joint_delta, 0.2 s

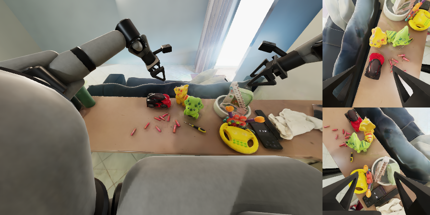R joints -70 94 -55 -110 50 31 -58, 458 -339 254, 34 43 -84, 79 -61 0, 89. L joints -60 41 -39 -104 22 54 -64, 566 58 217, 13 -53 -84, -97 -24 0, 90. Torso joints 709. Base. Camera 64 61 491, 69 -1 -73, 0 -100 0

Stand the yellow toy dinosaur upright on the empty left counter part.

L462434463593422426416499
